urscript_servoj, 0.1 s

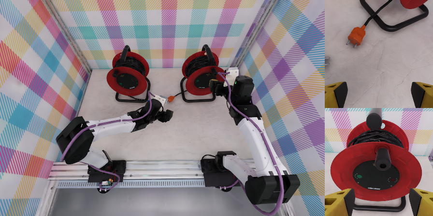R joints 2 57 53 -17 -4 -1, 351 -283 302, 93 9 -35, 9 -100 0, 60. L joints -52 88 48 2 -10 -20, 289 -12 130, 62 -51 -61, -52 -84 17, 70. Camera -124 -1 858, 50 0 -86, -1 -100 -1
servoj([0.0312, 0.9863, 0.9218, -0.2911, -0.0663, -0.0109]) # right
rq_move(91) # right
servoj([-0.9006, 1.5333, 0.8464, 0.0305, -0.1689, -0.3458]) # left
rq_move(66) # left

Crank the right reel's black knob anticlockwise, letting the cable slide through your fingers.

halt
